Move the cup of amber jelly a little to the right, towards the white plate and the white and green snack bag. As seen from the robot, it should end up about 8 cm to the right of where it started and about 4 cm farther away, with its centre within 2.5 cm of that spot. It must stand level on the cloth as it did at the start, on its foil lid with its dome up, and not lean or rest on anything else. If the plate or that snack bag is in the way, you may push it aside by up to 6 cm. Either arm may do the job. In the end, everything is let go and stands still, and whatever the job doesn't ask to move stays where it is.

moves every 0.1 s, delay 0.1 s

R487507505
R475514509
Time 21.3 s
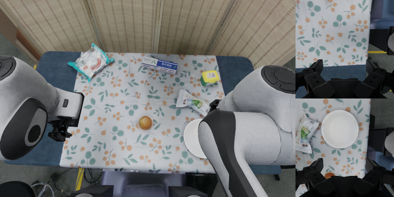C567 R560647281501600495499495400085e557559167 L437645285498600498495498400085e433559169

R475515509
R467522511
R463528513499501501500
R459532515
R456534516
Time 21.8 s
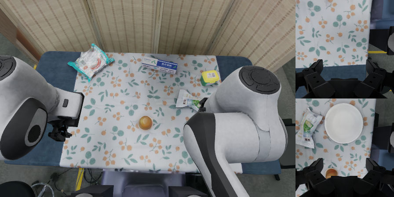C567 R551650285502600498501498400085e557557170 L437645285498600498495498400085e433559169

R456535516498502501500
R456535516498502501500
R457535516498502502500
R456535517498502502500
R456534518498502502500
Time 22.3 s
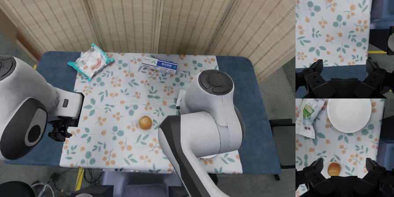C567 R537660290502600499501499400085e556554181 L437645285498600498495498400085e433559169

R456534518498502502500
R456535518497502502500
R456536518497502502500
R456539518497502502500
R457541518498502502500
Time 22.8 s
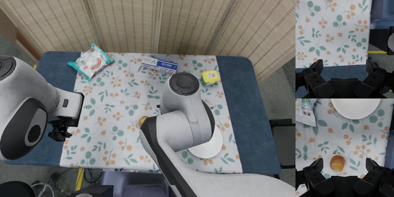C567 R523670295501600501501500400085e554552195 L437645285498600498495498400085e433559169

R458542517498502501500
R462544516
R465545515
R469543515
R475536512
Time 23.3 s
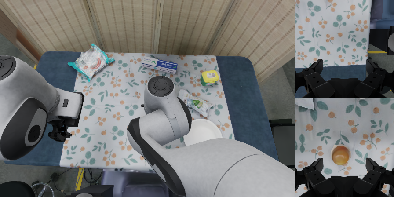C567 R510683300500600501500501400085e550552212 L437645285498600498495498400085e433559169

R481533510
R486530508
R489527506
R490525505500501500500
R491522504
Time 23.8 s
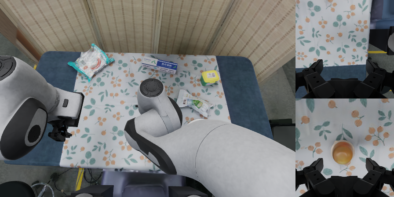C567 R505692302500600500499500400085e549555223 L437645285498600498495498400085e433559169

R491520504
R492519504
R493519504
R493519504
R494517504
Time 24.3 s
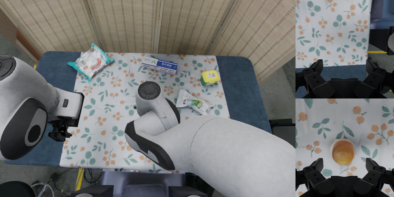C567 R503696302500600500499500400085e548556228 L437645285498600498495498400085e433559169

R495515504
R495512504
R496510503
R496509503
R497509503
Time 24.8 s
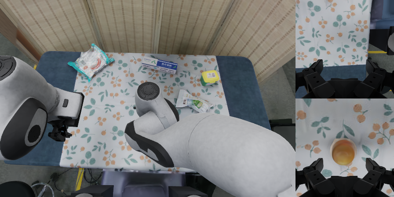C567 R503698303500600500499500400085e548557230 L437645285498600498495498400085e433559169

R497509502
R497507502
R498505501
R499501501
hold
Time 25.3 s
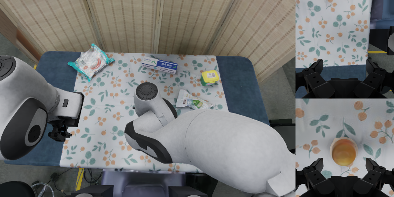C567 R502701303500600499499499400085e547558233 L437645285498600498495498400085e433559169

R501497500
R501497499
R502497499
R502498499
R502498499
R502498499
R502498499
R502498499
R502513499
R502526500
R501530499
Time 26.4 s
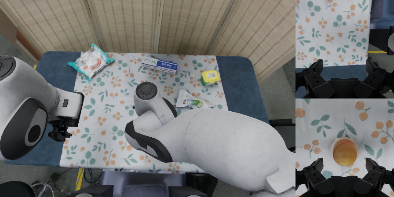C567 R502701304501600500499500400085e547559234 L437645285498600498495498400085e433559169

R499538498
R497540497
R496536498
R496530499
R496524501
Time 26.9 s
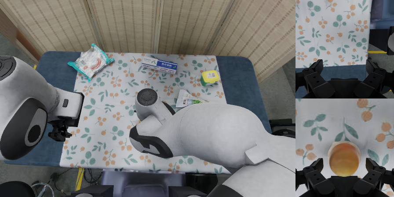C567 R503711303501600500499500400085e545562240 L437645285498600498495498400085e433559169

R495517503
R495512504
R495509504
R495508504
R495508504
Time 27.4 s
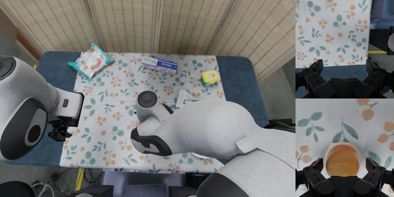C567 R503714303501600500499500400085e545564243 L437645285498600498495498400085e433559169

R496507503
R497506502500500501478
R499504501500500501478
R500502501500500500481
R501499500500500500495
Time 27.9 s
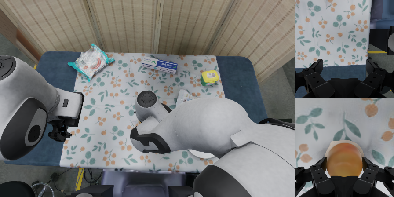C567 R502716304500600500499500400063e544565245 L437645285498600498495498400085e433559169

hold
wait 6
R501496499500500500494
R501492499500500500494
R501486499500500500495
R501480499
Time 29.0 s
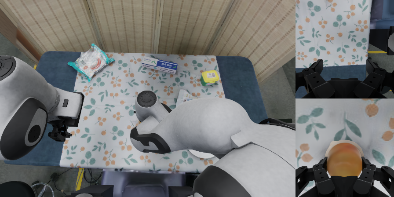C567 R502716304500600500499500400061e544565245 L437645285498600498495498400085e433559169

R501481499
R501481498
R501482498
R501482497
R501482497
R502483497
